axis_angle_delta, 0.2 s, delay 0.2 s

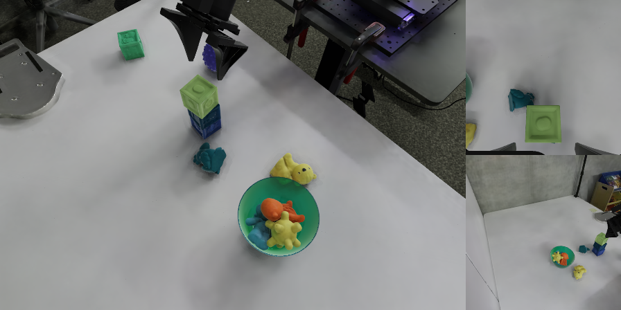R 526 -82 198, 64 10 -76, 15 -99 0, 72. Camera 756 258 627, -29 -34 -89, -75 66 -1

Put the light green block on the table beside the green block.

position: 2.1 0.6 -2.7; rotation: 0.06 0.77 0.63 0.4; gripper: 7.4
